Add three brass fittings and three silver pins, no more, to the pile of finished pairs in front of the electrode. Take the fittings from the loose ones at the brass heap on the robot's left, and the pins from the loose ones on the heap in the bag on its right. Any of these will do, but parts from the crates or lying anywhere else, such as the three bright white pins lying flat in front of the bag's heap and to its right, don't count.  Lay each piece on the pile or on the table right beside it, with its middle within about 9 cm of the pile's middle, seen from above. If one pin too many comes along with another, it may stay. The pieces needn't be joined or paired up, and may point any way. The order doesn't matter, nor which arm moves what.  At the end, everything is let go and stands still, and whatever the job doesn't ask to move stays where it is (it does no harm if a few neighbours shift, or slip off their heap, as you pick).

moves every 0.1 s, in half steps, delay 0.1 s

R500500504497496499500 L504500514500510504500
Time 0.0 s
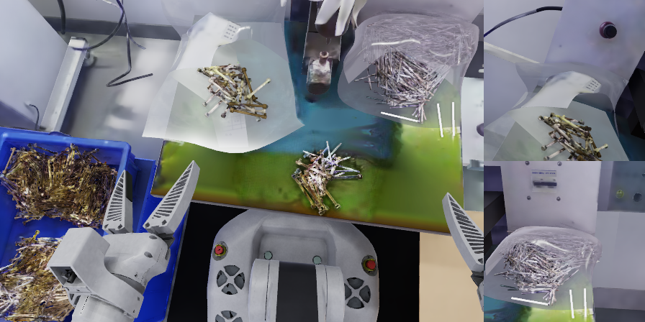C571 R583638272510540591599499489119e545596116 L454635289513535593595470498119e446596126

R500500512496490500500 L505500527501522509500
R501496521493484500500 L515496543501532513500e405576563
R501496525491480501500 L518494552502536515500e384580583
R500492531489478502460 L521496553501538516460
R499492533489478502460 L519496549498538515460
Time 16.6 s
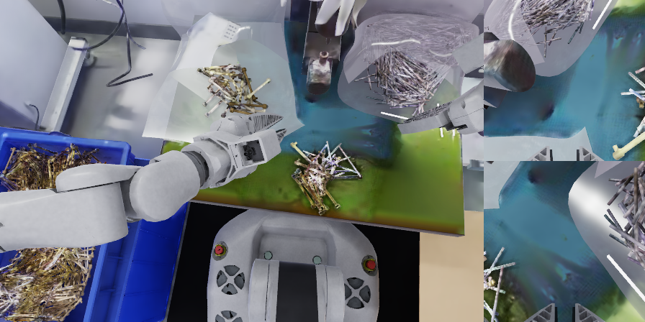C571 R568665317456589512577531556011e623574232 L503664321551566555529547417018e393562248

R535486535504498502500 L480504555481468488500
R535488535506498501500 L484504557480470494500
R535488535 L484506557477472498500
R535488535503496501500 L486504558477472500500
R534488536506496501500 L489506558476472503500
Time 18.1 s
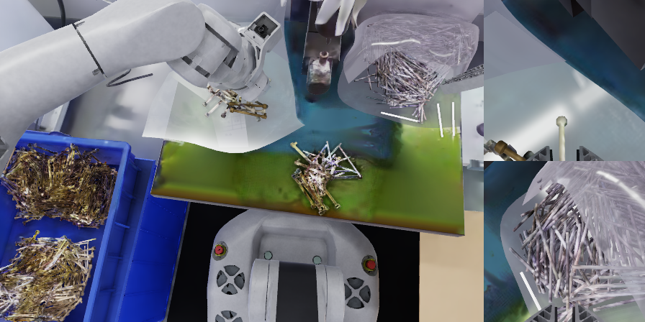C571 R587663335454587515574528561011e616574241 L494673348516592536571515431018e424559272

R495512503 L504506507495498508500
R496512505502498499500 L503508505495498508500
R495512503 L502508503495498508500
R495512503 L502506503495500508500e542480511
R497508502 L502502503e529480508
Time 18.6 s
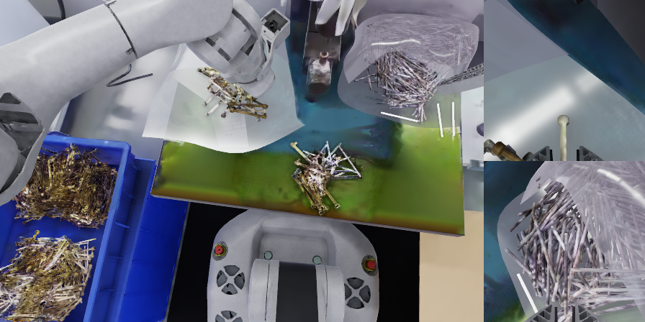C571 R586665336454588515573528562011e615575241 L494677348509595531571516431018e432557275

R498504501 L508488514
L505492509
L502496503
L502498503
L502498503
hold
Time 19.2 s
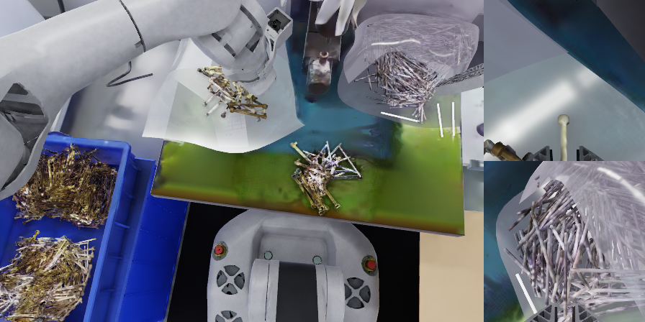C571 R586666336454588515573528562011e615575242 L495676349509594532570517431018e435556276

hold
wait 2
R497506502 L501504502
R495510503 L503510505
R494510501 L503512505
R494510501 L502514503
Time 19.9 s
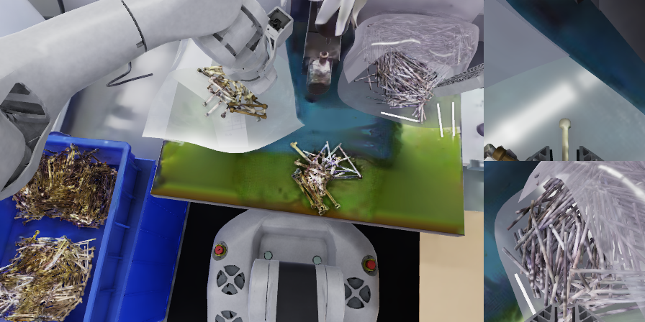C571 R585668336455588515573527562011e614576242 L495676350509594532571517431018e436556276

R492508503 L502514503
R492506503 L502514503e514494503
R493504504 L501512502e513492502
R493504504 L505500509
R493504504 L504502507
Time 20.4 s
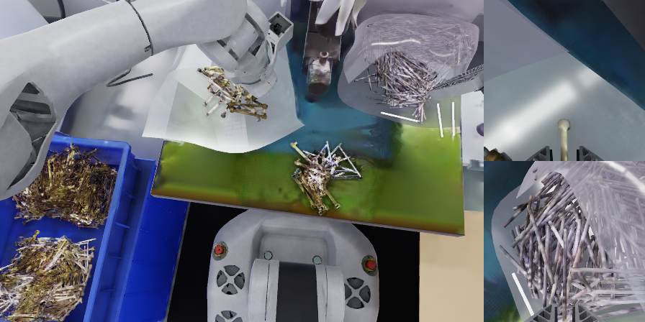C571 R584670336455588515573527562011e614577242 L495679350509594532570517431018e438556276

R493502504 L502506503
R493500504 L499506503
R493500504 L499506503
R494500506 L499508503
R494498506 L500508500
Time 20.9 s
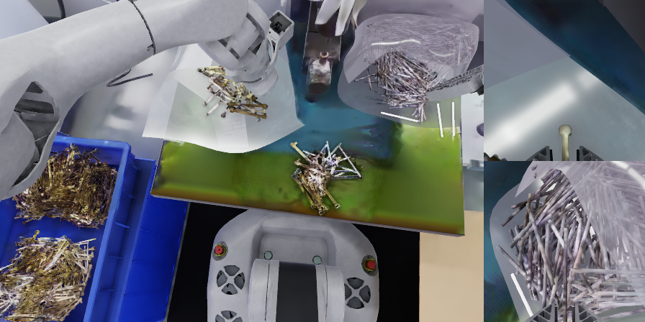C571 R584672336455588515573527562011e613578242 L495680351509594532571517431018e439556277

R496496505 L500506500
R495496503
R495496503
R497494502
R499496503
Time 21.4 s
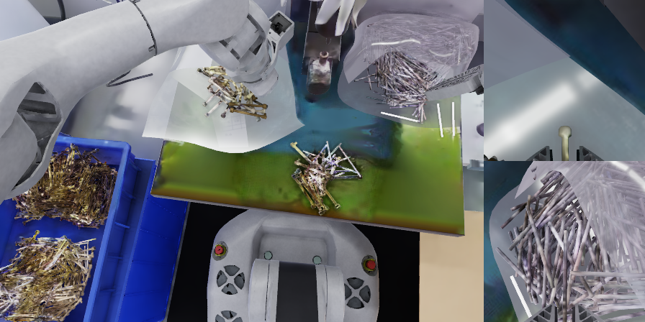C571 R583672336455588515573527562011e613578243 L495681351509594532571517431018e439556277

hold
hold
hold
hold
R497500499501500502489 L500500500500498500482
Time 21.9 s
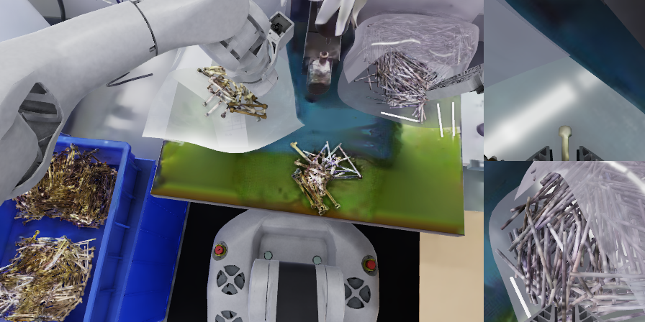C571 R583671337454588515573527562011e613578243 L495681351509594532570517431018e439556277

R498500501500500500489 L500500500500498500482
hold
R503502498
R505502497
R504494500 L502492499
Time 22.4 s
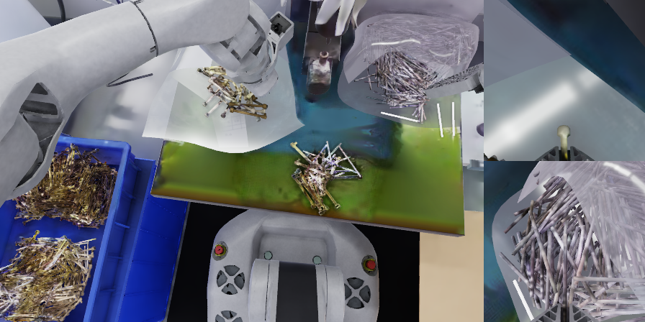C571 R582671337454587515573528562003e613578243 L495681351508594532571517431004e439556277

R504486500 L499484498
R501474494 L497472495
R501464490 L495462491
R502454487 L494452487
R498446485 L492444484
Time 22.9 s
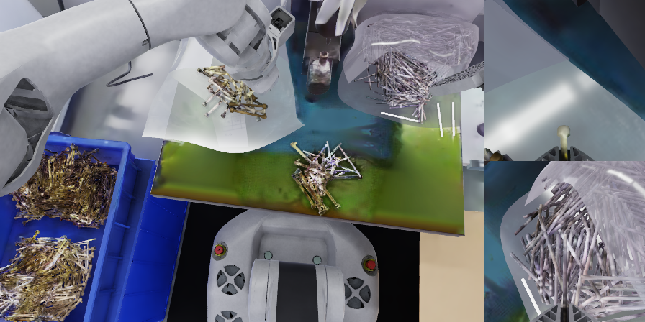C571 R583665335454588515573528562003e615575241 L496674349509594532571516432004e437554276

R499464491 L492464491
R501484497 L494486499
R498496501 L496498498
R498496501 L496498498
R498496501
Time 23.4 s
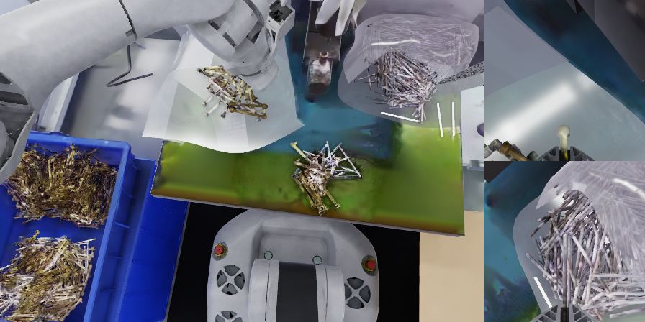C571 R583660334455588515573527562003e618572239 L495670348509594532571517432004e434551275

R498498501
R498498501
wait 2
R490502495503494501497 L504496483505506492496
R481504488506488501497 L505492466509512485496
R470508478507480500497 L503492451516516476496
R465516470508474497497 L504492441517520471496
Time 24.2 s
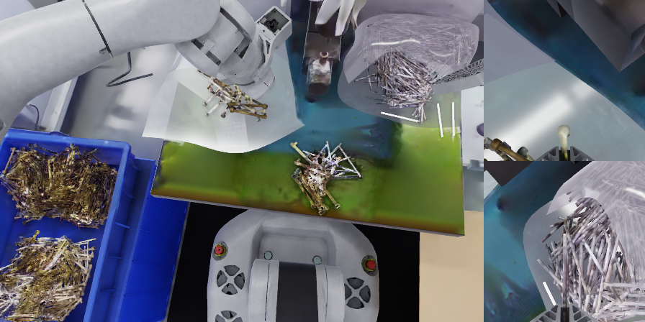C571 R579659333453587515569526567003e619572238 L496668344517592536567516428004e424552272

R460518466509470499497 L504492434516520469496
R459518464507468500497 L502490435517518471496
R461518463507468500497 L507492432515520472496
R457518465509470499497 L514492428514522473496
R460518466509472499497 L524492429513524475496
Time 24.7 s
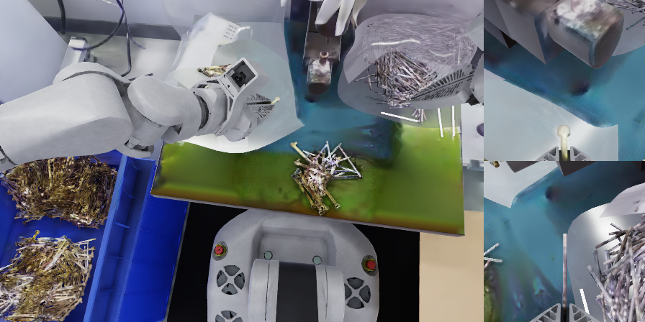C571 R567662326450586509548519586003e621573235 L500664327549576543554513417004e397557253

R464516468506472499497 L531494429512526478496
R477514474504480500497 L523496450508518486496
R476512477504482500497 L531498455506516491496
R475516475504480500497 L548496452509522492496
R473514475504480500497 L554496446506524491496
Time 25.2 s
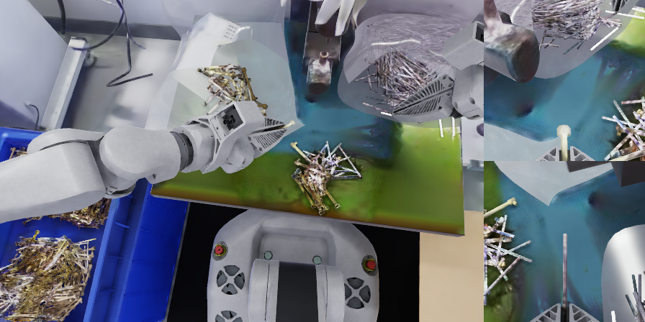C571 R560663321448585505531513594003e621574234 L509663314565566538538515409004e391560245

R473514475504480500497 L557498451507524496496
R474514474503480498497 L563498454506524499496e512524516
R474516474503480498497 L570498450504526500496e518526522
R480512479504484500497 L544512454501518502496
R480514479504484500497 L546506460501518502496
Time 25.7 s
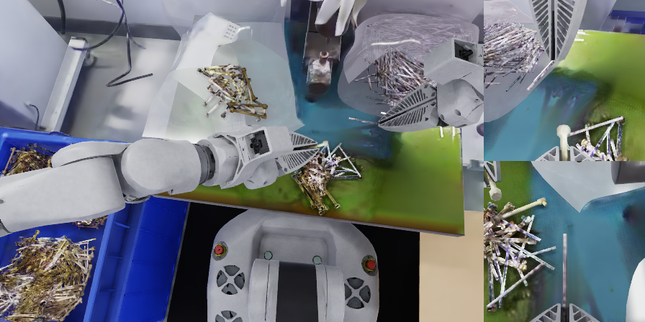C571 R554665317448586502518509598003e621574235 L521662304572563529522519404004e393564247

R479516478503482498497 L556500461504522502496
R475516475503480498497 L565500457507524503496
R482514478502486499497 L545500470506516501496
R481516477503486501497 L544506468502518503496
R477520474504482500497 L552510463501522509496
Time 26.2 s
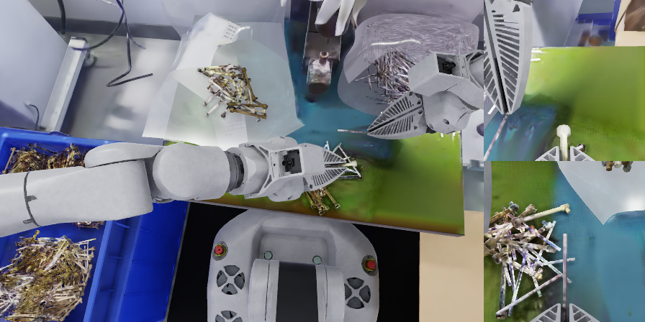C571 R548667314448586498504504600003e620576235 L535662294575564518504523403004e400567255

R472522473504478500497 L564510458502524511496
R474534476506478499497 L548520468497520518496e558512549
R475548475506478499497 L530532479491514524496e568508550
R487544482502486499497 L515546486492508517496
R495534489 L509544495499504506496
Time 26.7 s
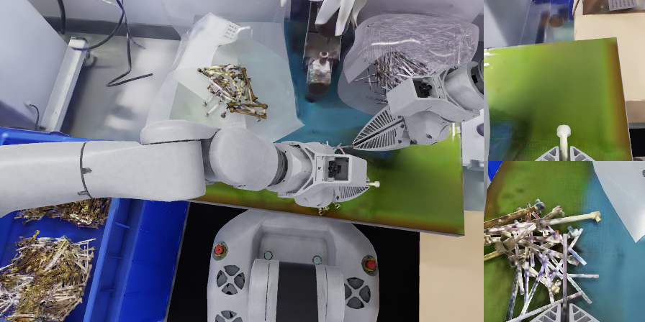C571 R542672310449586495489499599003e618578237 L544668288567574506488519402004e410568264

R502522492 L502530499
R502520492 L504526495
R502520496 L504526500
R503520493 L503524498
R503516493 L503518498
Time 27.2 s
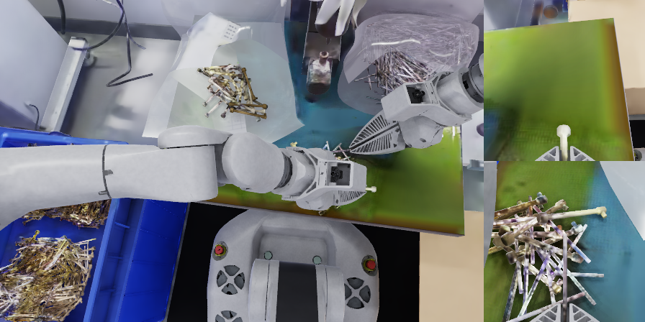C571 R542676310449586494488500599003e617580237 L544676288566575506487518403004e413572265

R503514493 L503516498
R503514493 L503514498
R503514493 L503512498
R503512493 L504508500
R503512493 L504508500
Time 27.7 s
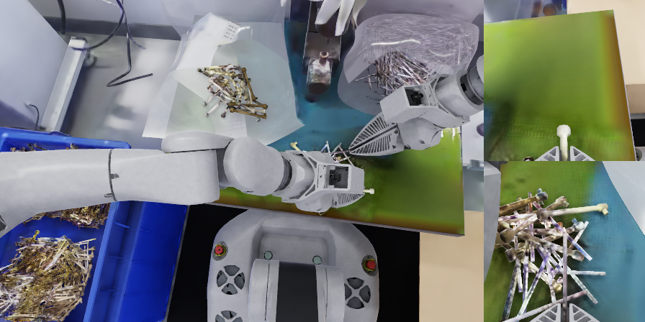C571 R542677309449586494488500599003e616581237 L544679288566575506487518403004e414573265

R503514493 L503510498
R503514493 L503512498
R503512493499500498514 L503508498499500498514
R504510495500500500506 L503502498499500498508
R503510493 L502500499500500500506
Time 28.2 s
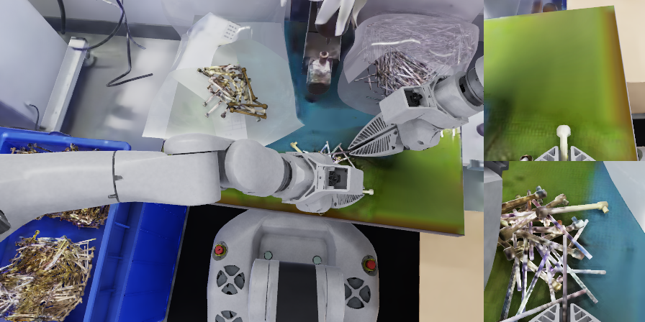C571 R542678310449586494488500599007e616581237 L544681288566575505487518403009e414574265

R503508493e499494503
R503508493e500492504 Le498510497
R498496504 Le498510497
L499506494
hold
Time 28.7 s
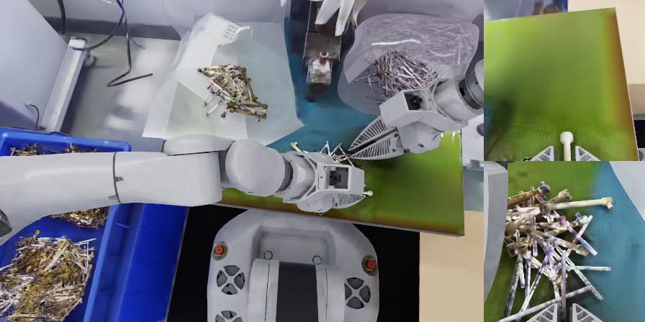C571 R542679309449586494488500599007e617580237 L544681287566575505487518402012e414575265

hold
hold
hold
hold
hold
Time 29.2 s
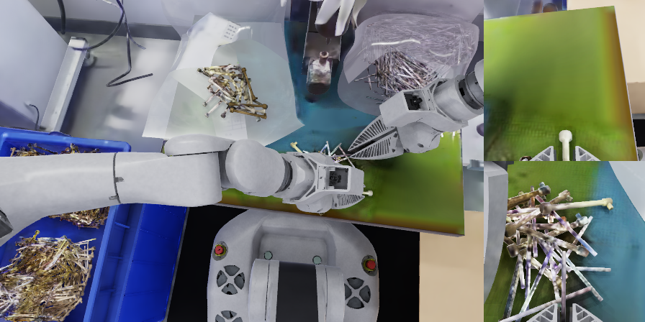C571 R542679309449586494488500599007e617579237 L544681288566575506487518402012e415574265

R502488499499502498500 L496472500498504508500
R503476501 L491442501496506517500
R503480501 L498446508500504512500
R510474508499508494500 L473452514502508518500
R514462515497514492500 L447446514499514529500
R519460523497514492500 L438446529503516531507
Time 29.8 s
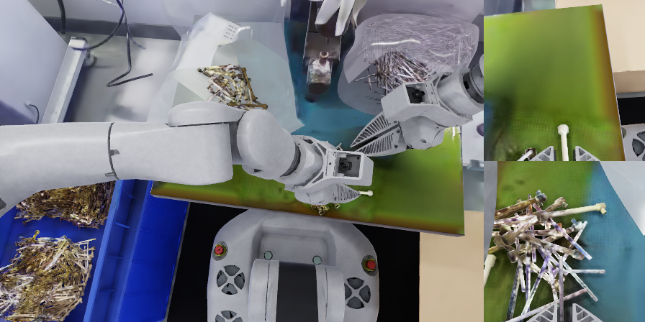C571 R543673310452588495493502600007e618576238 L538670288552585499477512403012e418564269

R522466529497514492500 L437460532503514528507
R516476523499512494500 L451474528504510521505e514458508
R516478526499512494500 L450478529505510520500e513464506
R518478529499512494500 L438484524503514524500
R514480527499510494500 L448482525503512520500
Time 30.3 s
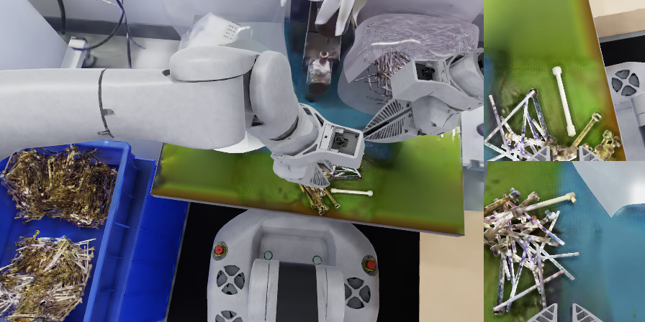C571 R549668316457590498505504600007e618572239 L521665292531595495464506407018e423550272

R516482526499512494500 L453476527504512518500
R518482529499514494500 L442480524505514523500
R517484527500510496500 L454480524504512518500
R517484527499510494500 L455478526503514520500
R521484530497512492500 L440480525502516522500
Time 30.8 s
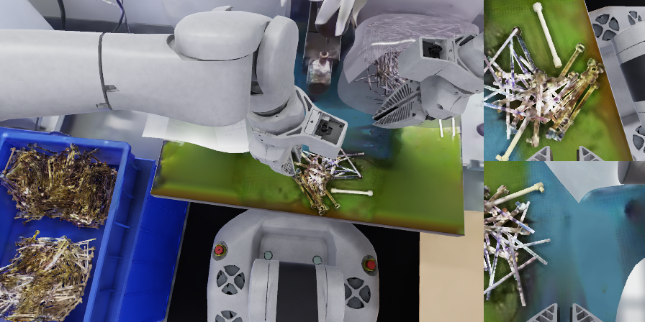C571 R554666321462593501514505599007e616570242 L507662297512599494454500411018e428540272

R515484528499512494500 L452480525504514518500
R513484525498510497500 L453482531504512518500
R516484526498512497500 L447484535503514520500
R517486527499512494500 L448484537504514518500
R516486526499512494500 L454488547505512516500e535458495
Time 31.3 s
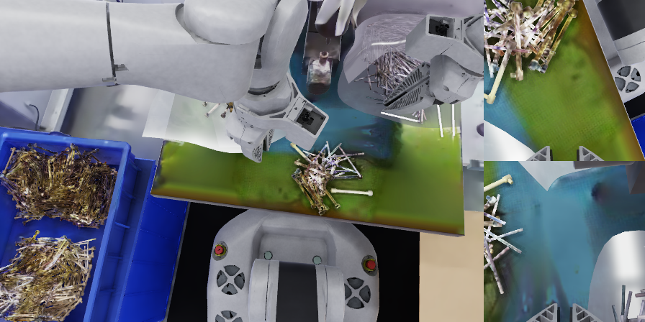C571 R559663327467594502525506597007e613568245 L492659304493600496444493417018e433532272

R514486527499510494500 L456490555504512514500e539460495
R516484526499510494500 L462484568507512512500
R508488516498506497500 L479490541504508507500
R509490518498508497500 L484498543502506503500
R514490522500510496500 L480502559502506503500e532486499
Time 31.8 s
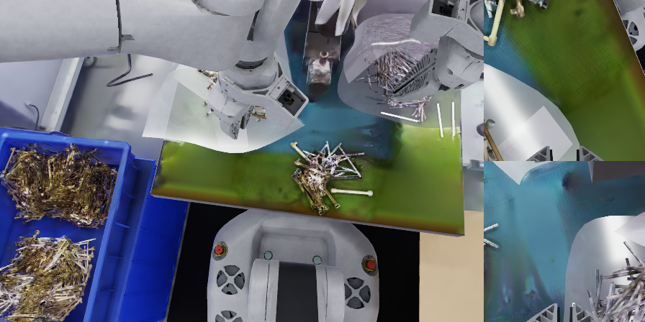C571 R563661332472596503533507594007e609567249 L484658316484599500439490421018e440527272

R516488526499512494500 L475504570505506504500e539488502
R508490516499508498500 L494492551506506501500
R506492517499506498500 L493498546503504501500
R513492520498510497500e480486517 L486506561503506501500
R515492524499512494500e475486520 L479510569504506502500e532512506
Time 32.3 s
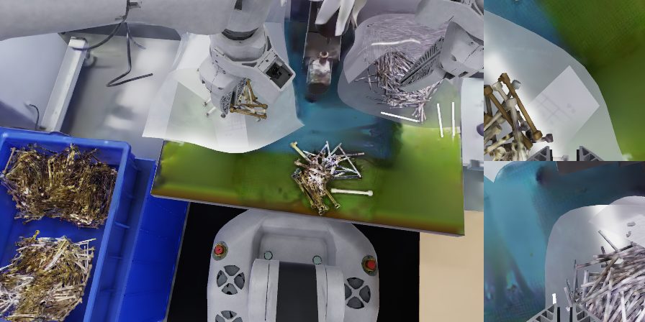C571 R566660337475597504541507591007e605566252 L479658330482598503437491423018e445527273

R510492520501506494500 L487508541e532500502
R508498516500506496500 L496510543504504500500
R514502519499510494500 L490518556506506499500
R516504518496510493500 L484526557504506500500
R511506510497506495500 L488520538
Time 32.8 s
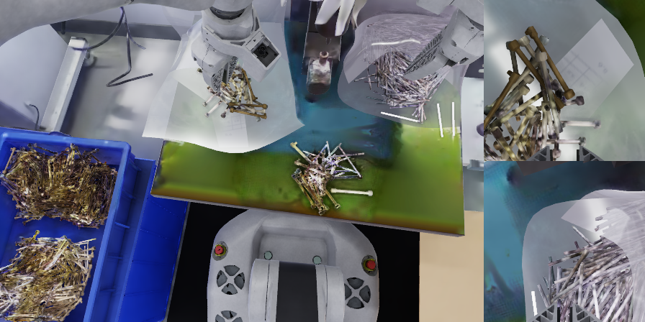C571 R569659342480598505547505588007e601564255 L475661342481598507434493425018e450531274

R506512506498504497500 L493526523503504498500e517512504
R504516502 L495530515503504498500e513508502
R503518501498504497500 L500522512503504498500
R502516499 L499520510
R503512501 L495520508502502499500
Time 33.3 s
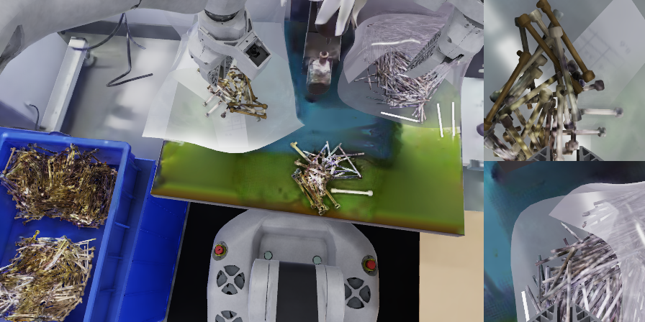C571 R570661344482598505551505586007e596566257 L473668348482598510433496426018e453535275

R503510501 L497516507
R503510501 L498514504502502499500
R502508499499502498500e497492502 L498512504
R502508499e497492502 L498512504502502499500
R500498507 L498512504
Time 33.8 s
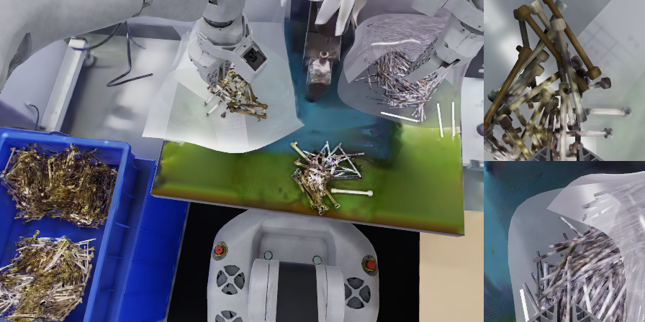C571 R570664343483598504552506585007e595567258 L472671349483598512432497427018e453537276

R499502503 L498510504e507500500
L498508501e509498499
L506500501
L506496501
L504498502
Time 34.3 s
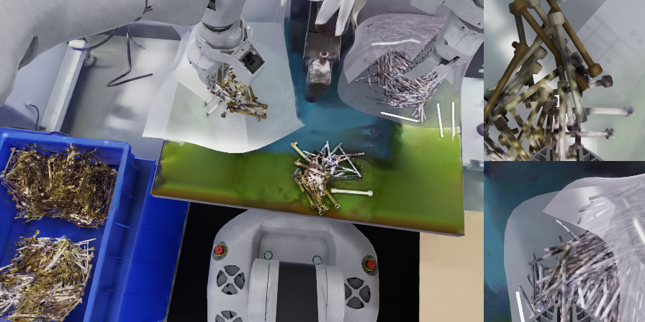C571 R570663344483598505552505585007e595566258 L471673349483598513432497427018e454538276

hold
hold
hold
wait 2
R500508500 L498506501
R498516501 L497514502
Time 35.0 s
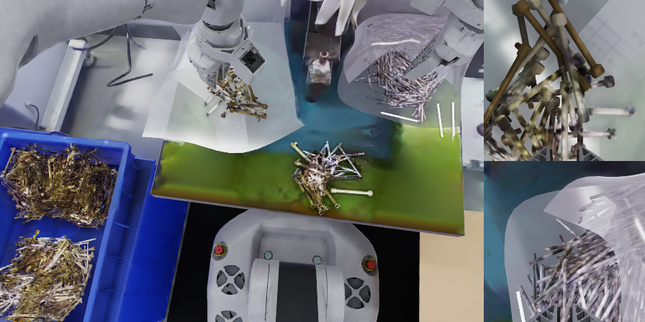C571 R570664344483598504552505585007e595566258 L471673350483598513432498427018e454538276

R498512501 L497512499
R497510499 L497512499
R498510501 L497512502
R497510499 L496510500
R498506501 L497508499
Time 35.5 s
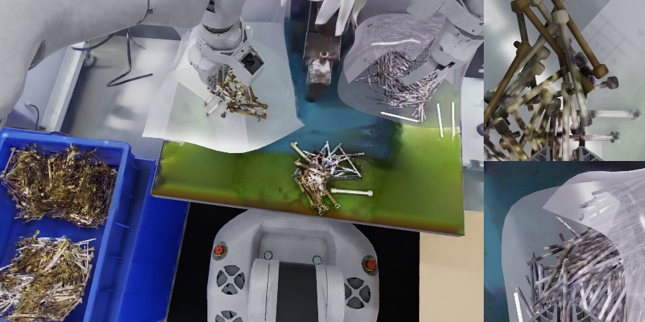C571 R570667344483599504552505585007e594568258 L471675350484598512432498427018e454540276

R498506501 L498508501
R497506502 L497510502
R497504502 L497508502
R497502502 L497508499
R497502502 L497506499
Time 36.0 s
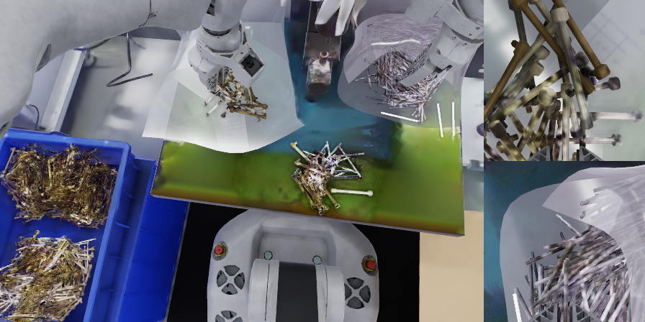C571 R570669344483599504552505585007e593569258 L471677350484598512432498427018e454541276

R497502502 L497506502
R497502502 L497506502
R498500504 L497504499
R496498505
R495498503
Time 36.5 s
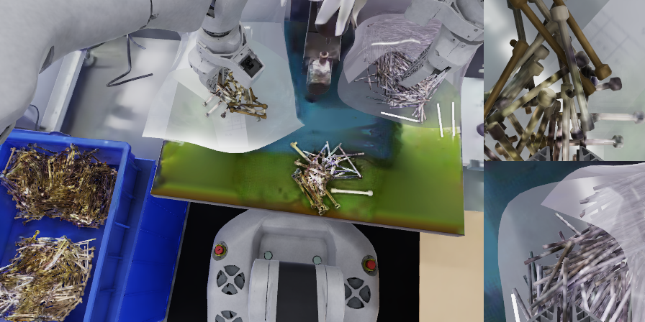C571 R570670344484599504552505585007e593570258 L471678350484598512432498427018e455542276

R496498500
R496496500
R497496502
hold
hold
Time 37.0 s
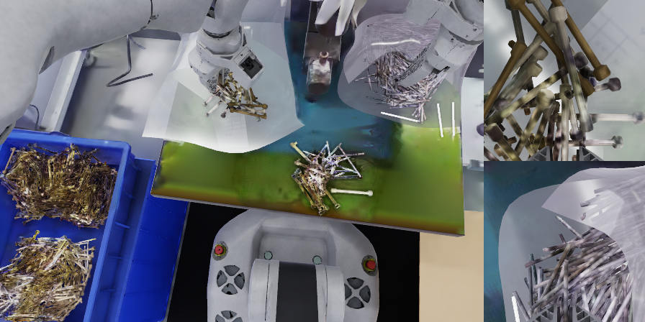C571 R570670344483598504552505585007e593570258 L471678350483598512431498427018e455542276

hold
hold
R500500500500500500492 L501500502503500501482
R500500500500500500492 L501500502503500501482
L500498500
hold
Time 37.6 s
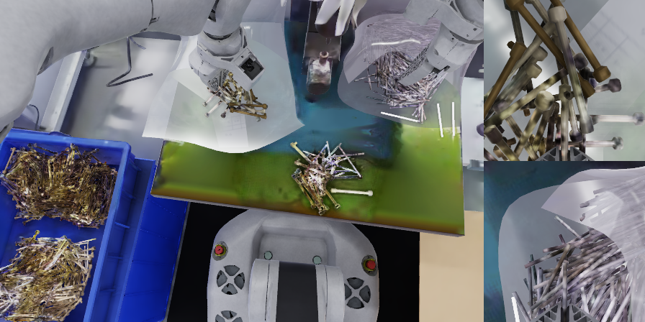C571 R570670344483598504552505585002e593570258 L471678350483598513431498427004e454542276

hold
R500492500 L500494500
R500486500 L500486500
R501472497 L497472488
R502462492 L495462473
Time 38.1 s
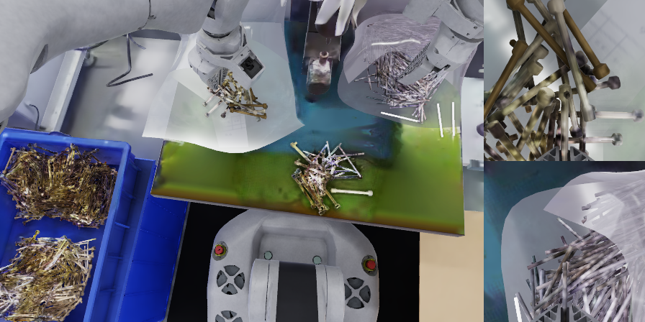C571 R569667344483598504552505586002e594568258 L470675349483598514431498428004e453538276

R502450487 L493452455
R502444485 L491444444
R505464492 L495462465
R504486500 L499482491
R504500500
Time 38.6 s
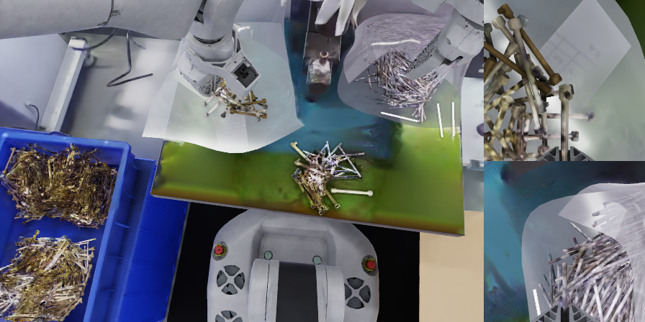C571 R569658341483598504552505586002e599562257 L469667341483598514431498427004e447528273

R504500500
R503500501
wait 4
R493504485498504501498 L518494480494504501497
R484506470497506502498 L535488457490506504497
R478506460496508505498 L550484443489508505497
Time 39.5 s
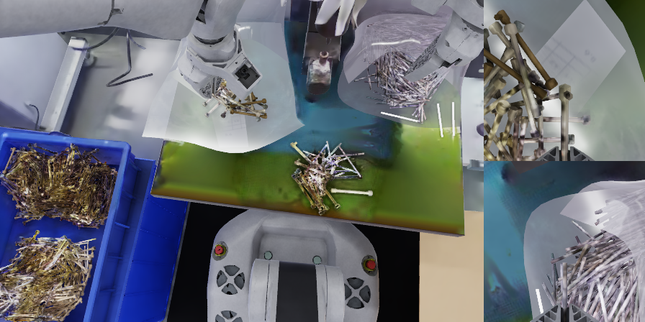C571 R568659338483598503554507584002e600562256 L472666336482598511430495428004e448527272

R473504456494508506498 L550484443488508507497
R475506456494508506498 L546486448490508506497
R472506454494508506498 L546486448493508504497
R470508451494508506498 L545484444495506503497
R472510451494508506498 L546484446497506502497
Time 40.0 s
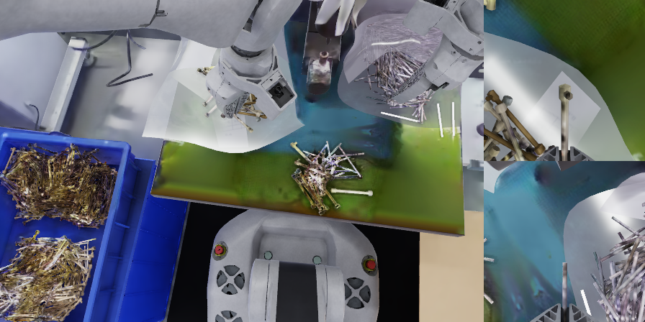C571 R560661327478598500559513580002e606562252 L483662322479598504427487433004e454523271

R472510451494508506498 L545484447499506498497
R472512451494510506498 L546484446502506496497
R472512451494510506498 L546484448504504495497e513466483
R476512449494508506498 L546484448506504491497e505464481
R473512449494508506498 L547484450512504488497
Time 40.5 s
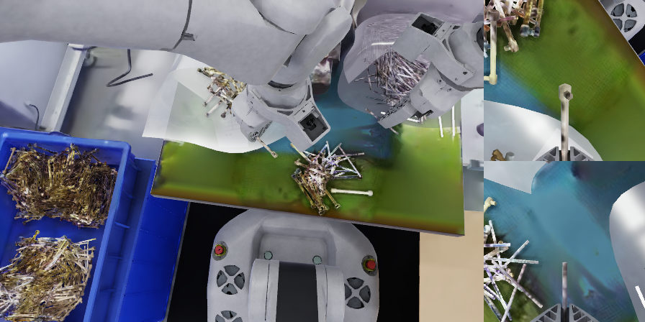C571 R553663315473596498564520574002e610566248 L495659309483598506424491436004e456516268

R474510450494508506498 L544484449513504487497
R471514445493510507498 L539498450517504485497
R467516438493512507498e521506480 L541510449521504480497
R478514453493508504498e517494485 L527512460515502486497
R481510465498508504498 L516532469514502484497
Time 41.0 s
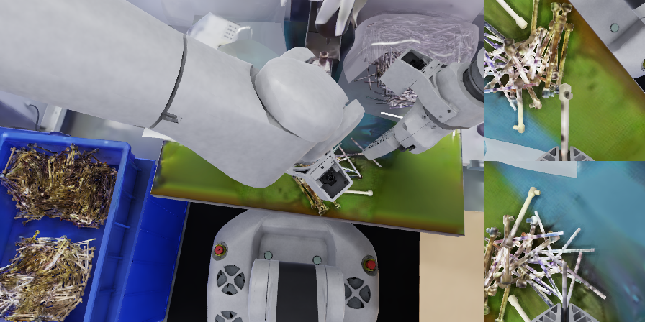C571 R546666301468594494569528567002e615569243 L506659297497598521422511438004e452514266

R468512456497510507498 L520552476518504480497e472562534
R476516461496508505498 L509546473510502486497
R485522476496506505498 L503550482509502488497
R485526483498504504498e506500494 L506554494512502485497
R485528483498504504498e506498494 L500556488510502489497
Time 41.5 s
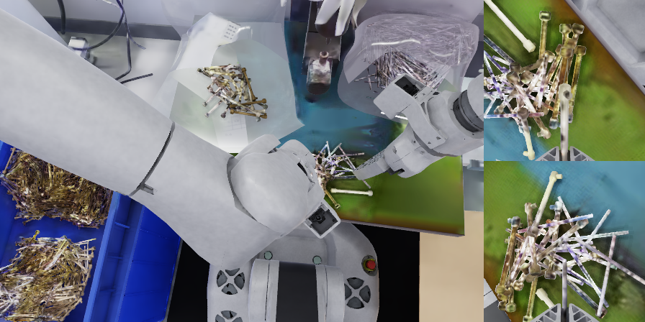C571 R542670293464593493572532561002e617571240 L509668295511594533424529442004e448523271

R491512496 L500536488504502495497
R494516501 L499528491
R498524501 L503526498
R502528499 L503526501
R499524498 L503522501
